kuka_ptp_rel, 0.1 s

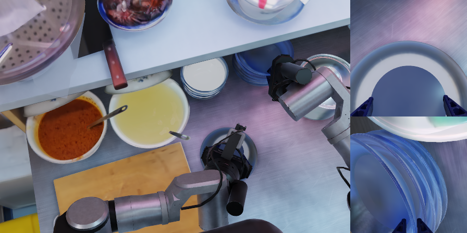R joints -35 -51 16 -89 -36 67 41, 549 -369 115, 58 -16 -80, -76 27 -60, 13. L joints -69 10 -79 -88 18 63 23, 373 -201 58, 53 -45 -71, -64 -77 1, 69. Camera 124 31 1084, 36 -10 -93, -26 -96 0

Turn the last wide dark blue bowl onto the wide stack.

R: PTP_REL {A1 -0.02, A2 -0.03, A3 -0.03, A4 0.14, A5 -0.14, A6 0.01, A7 -0.12}
R: GRIP(13.1)
L: PTP_REL {A1 -0.78, A2 0.15, A3 -0.70, A4 -0.13, A5 0.39, A6 -0.05, A7 -0.97}
L: GRIP(43.5)
